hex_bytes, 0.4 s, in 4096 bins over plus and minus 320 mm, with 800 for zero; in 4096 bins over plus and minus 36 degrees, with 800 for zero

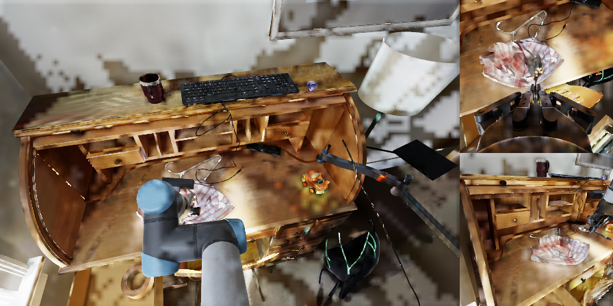R -154 675 337, 4 94 33, 100 -1 -9, 7. Camera 1054, 0 74 67, 100 1 0

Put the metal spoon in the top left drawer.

4EB35787693F6222F0FFE
